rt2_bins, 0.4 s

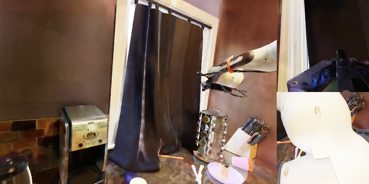R 644 -362 498, 74 -35 -58, 48 87 8, 0. Camera 50 619 538, 84 -54 -10, -54 -84 8

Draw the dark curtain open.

0 177 52 130 131 93 109 255
